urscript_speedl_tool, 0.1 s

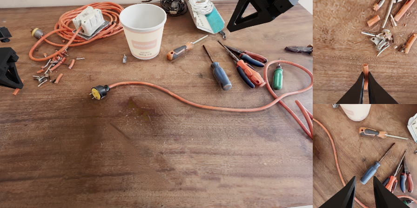R 164 161 284, -32 91 28, 66 0 75, 29. L -372 298 230, 0 100 -1, 100 1 10, 7. Base. Camera 340, 0 87 50, 100 0 0

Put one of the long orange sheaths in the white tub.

speedl(in_tool([0.000, 0.000, 0.000, 0.00, 0.00, 0.00]), a=5) # right
rq_move(178) # right
speedl(in_tool([0.002, 0.004, -0.007, -0.01, 0.02, 0.01]), a=5) # left
rq_move(255) # left
set_base([0.000, 0.000, 0.00])
